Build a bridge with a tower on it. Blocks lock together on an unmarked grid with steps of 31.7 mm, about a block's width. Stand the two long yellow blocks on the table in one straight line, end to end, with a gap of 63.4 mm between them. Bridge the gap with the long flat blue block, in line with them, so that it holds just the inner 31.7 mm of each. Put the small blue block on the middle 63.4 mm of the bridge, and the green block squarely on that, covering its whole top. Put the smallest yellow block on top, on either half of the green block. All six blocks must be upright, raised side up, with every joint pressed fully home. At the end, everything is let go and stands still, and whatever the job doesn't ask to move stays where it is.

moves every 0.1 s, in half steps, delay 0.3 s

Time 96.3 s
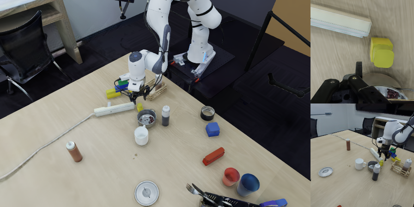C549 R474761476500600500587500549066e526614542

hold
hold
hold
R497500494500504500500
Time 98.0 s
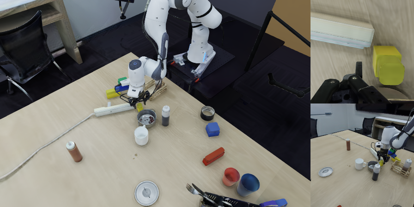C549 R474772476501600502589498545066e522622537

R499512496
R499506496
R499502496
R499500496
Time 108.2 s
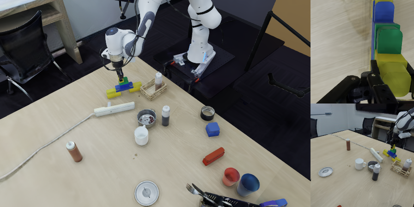C549 R441748515501600501536500407031e526609551

R489526493
R489526493
R489526493
R489526493
R491526493
R491526493
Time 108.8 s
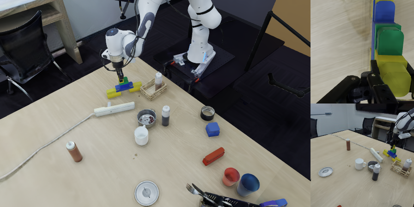C549 R441749515501600501536501407031e525610550

R491512493498498502535
R491500493498498502535
R491500493498500502535
R493500495498500500526
R498490498500500500513
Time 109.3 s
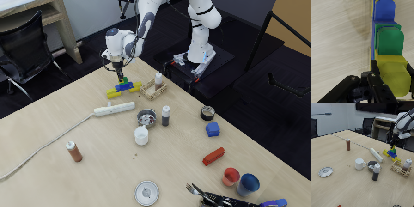C549 R441749515501600501536500407036e525610550

R502482498
R502444500
R504406501
R520370519
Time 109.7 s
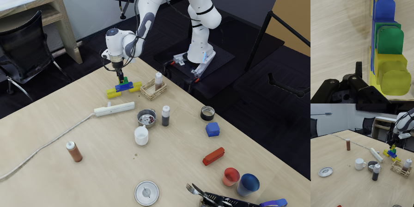C549 R441749515500600500536500407066e526609550

R538346537
R553360557
R565384573
R558426566
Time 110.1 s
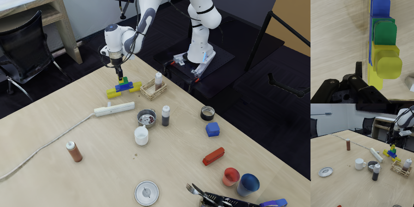C549 R440740514500600499536499407066e529606553

R546456552
R530478534
R515488524506498501500
R508490519506498501500
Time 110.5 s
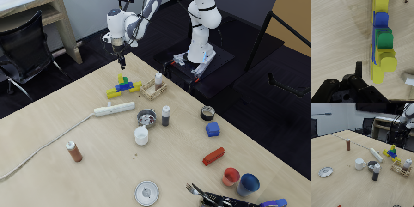C549 R446724521500600498535498406066e540596560

R502488516506498501500
R502488516506498503500
R500486516
R502486514
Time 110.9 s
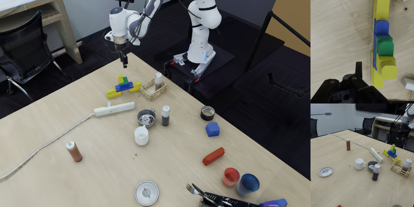C549 R449724523501600498535498406066e542595561

R503488510
R505492507
R505496505
hold
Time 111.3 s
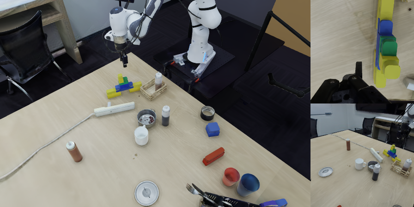C549 R449723524500600500537500407066e543595562

hold
hold
hold
hold
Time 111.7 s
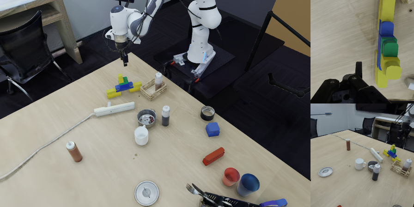C549 R449722525500600501536501407066e544594562

R498502498
R498502498
R498502498
R498502498
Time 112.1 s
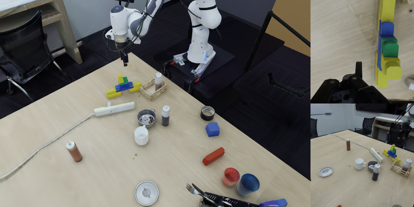C549 R450722525500600501536501407066e544594562

hold
hold
R498502498
hold
